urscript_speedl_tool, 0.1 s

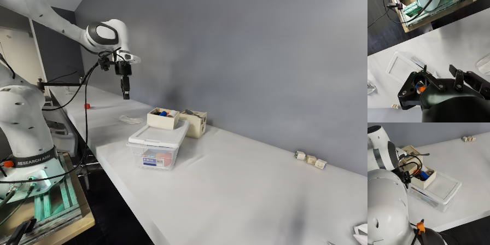R -287 127 715, 8 99 -15, -45 16 88, 75. Camera 370, 1 32 95, 100 -5 0

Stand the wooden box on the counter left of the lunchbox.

speedl(in_tool([-0.128, -0.013, 0.014, -0.13, 0.02, 0.46]), a=5)
rq_move(157)
